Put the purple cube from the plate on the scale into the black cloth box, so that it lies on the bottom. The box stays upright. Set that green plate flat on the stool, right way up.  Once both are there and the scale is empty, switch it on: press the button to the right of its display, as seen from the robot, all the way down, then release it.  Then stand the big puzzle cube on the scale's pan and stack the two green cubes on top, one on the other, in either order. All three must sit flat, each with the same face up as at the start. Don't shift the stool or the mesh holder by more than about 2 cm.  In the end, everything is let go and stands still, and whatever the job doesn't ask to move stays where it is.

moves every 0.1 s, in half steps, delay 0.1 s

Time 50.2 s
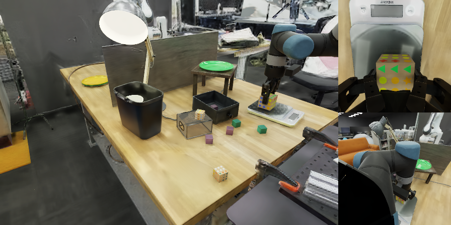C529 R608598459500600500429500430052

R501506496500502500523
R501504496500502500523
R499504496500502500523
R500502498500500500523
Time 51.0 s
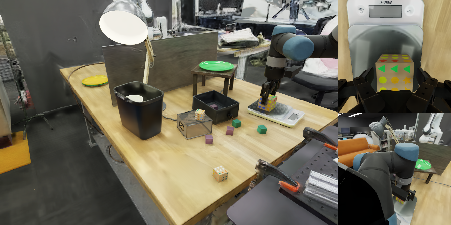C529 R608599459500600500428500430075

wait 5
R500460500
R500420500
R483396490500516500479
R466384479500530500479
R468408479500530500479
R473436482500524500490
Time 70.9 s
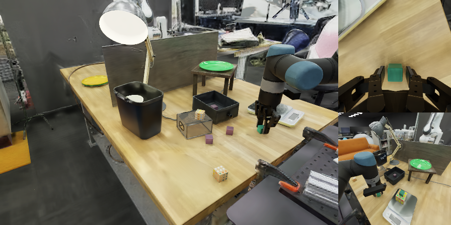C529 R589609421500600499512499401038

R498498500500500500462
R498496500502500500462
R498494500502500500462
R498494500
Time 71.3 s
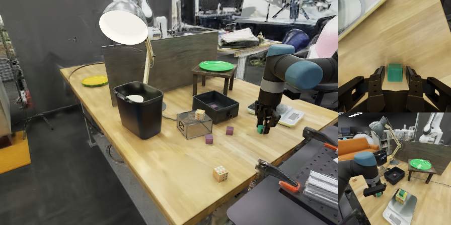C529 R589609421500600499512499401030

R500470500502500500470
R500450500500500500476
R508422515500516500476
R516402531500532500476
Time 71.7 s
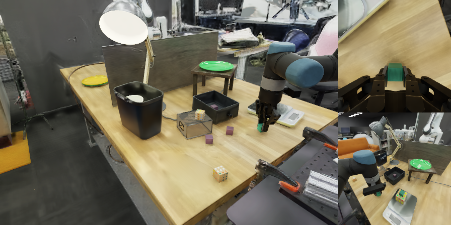C529 R589605421500600500512500401024

R527388551500546500490
R532380566500556500490
R539376579500560500490
R543374586500564500490
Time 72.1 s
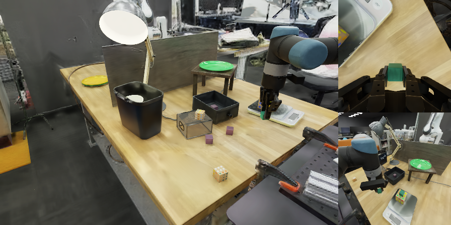C529 R592592428500600499493499400024

R535402570502548500490
R526432547502534500490
R515460527502520500490
R508478515500510500490
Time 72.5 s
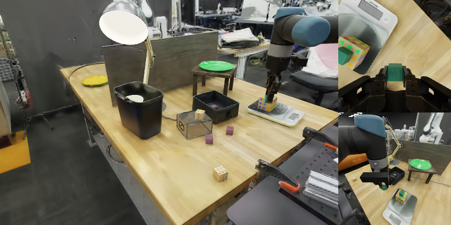C529 R596582435500600500474500404024

R504488507
R503494503
R502496501
hold
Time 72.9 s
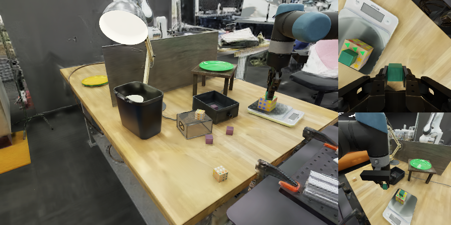C529 R596580436500600499472499404024

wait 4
R502500510500506500490
R515496538500522500490
R532490573500544500490
R548486608500566500490
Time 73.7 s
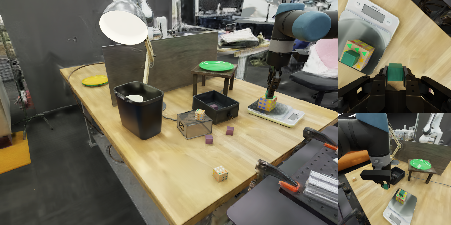C529 R597579439500600500467500406024

R561482627500580500490
R565484628500582500490
R556488608500570500490
R540492575498548500490
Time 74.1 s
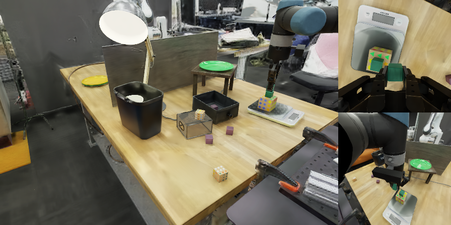C529 R604577453500600500439500421024

R525498543498530499490
R513502521498516499490
R507504511498508499490
R503504503
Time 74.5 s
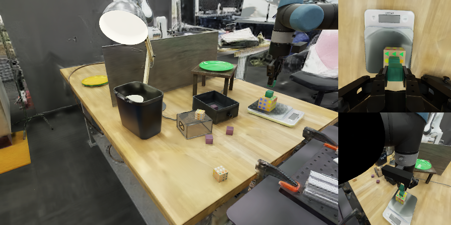C529 R607576459500600500430500429024

R502504501
R502504500
hold
hold
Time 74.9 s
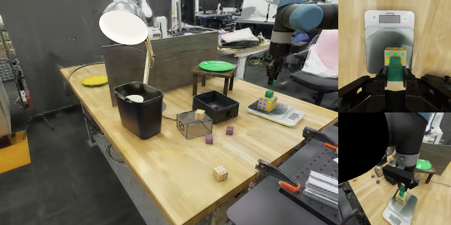C529 R607576459500600499429500430024

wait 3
R500512500
R500524498
R500530498
R500528498
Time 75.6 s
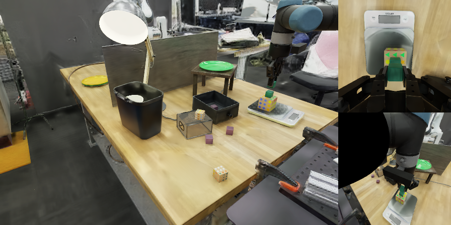C529 R608578459500600499429499430024

R500524500
R500518500
R500512500
R500508500
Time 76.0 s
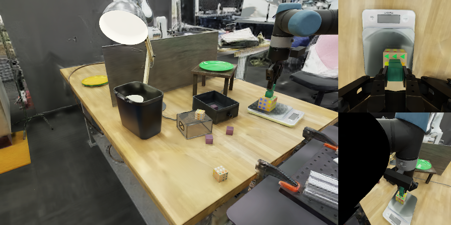C529 R608581458500600499429499430024

R500504500
hold
hold
R500500502502500501518
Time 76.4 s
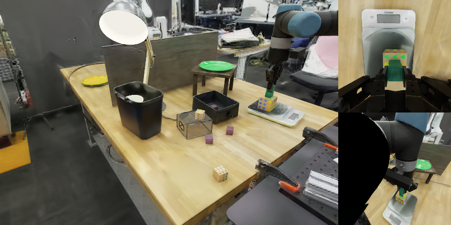C529 R608581458500600499429500429024

R500500502502500501518
R498500500500500502518
R498500500500500500518
R498498500500500500517
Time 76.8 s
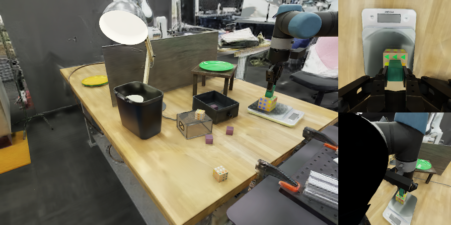C529 R608582459500600500429500429037

R500498500500500500505
hold
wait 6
R500468500
R500440500
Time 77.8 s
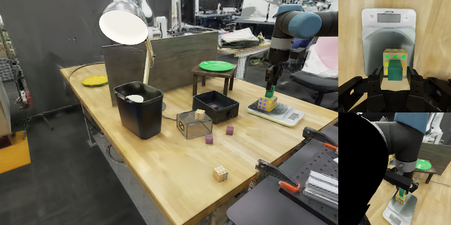C529 R608581458500600500429500429042

R500416500500500500540
R500402500500500500540
R500398500500500500540
R500396500500500500540
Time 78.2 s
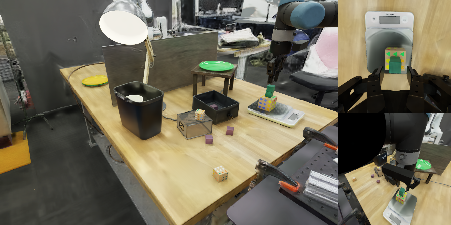C529 R608571459500600500429500429049

R500420500500500500536
R500446500500500500522
R500468500500500500508
R500484500
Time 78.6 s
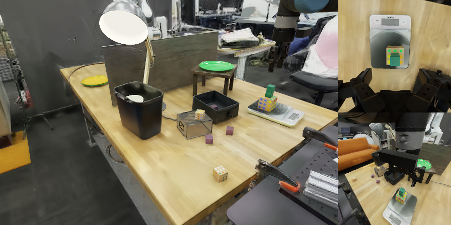C529 R608562458500600500429500429083

R500492500
hold
hold
hold
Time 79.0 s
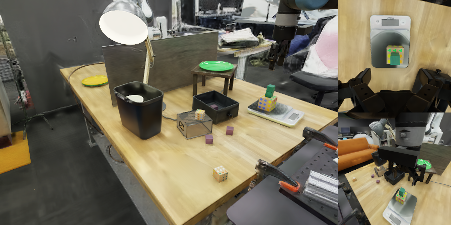C529 R608561458500600500429500429085

hold
hold
hold
hold
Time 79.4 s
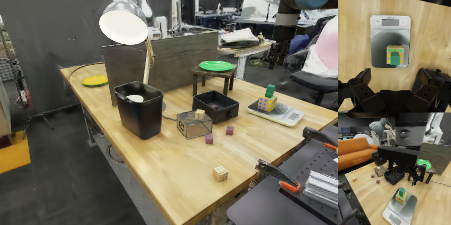C529 R608561458500600500429500429085

hold
hold
hold
hold
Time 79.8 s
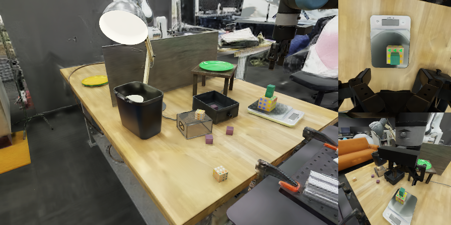C529 R608561458500600500429500429085

hold
hold
hold
hold
